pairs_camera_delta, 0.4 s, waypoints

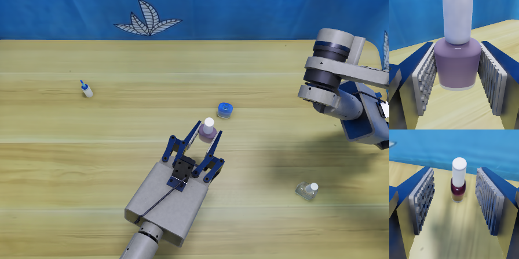R 380 -11 712, 68 10 73, 19 93 -31, 34. L 21 10 648, 42 -69 59, 89 43 -13, 31. Camera 777, 2 -33 -95

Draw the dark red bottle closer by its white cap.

R: position x=+32 y=+9 z=+32 rotation rx=-0.1 ry=+0.0 rz=+0.0 grip=+2 | L: position x=-15 y=-28 z=+62 rotation rx=+0.2 ry=+0.2 rz=+1.2 grip=-18
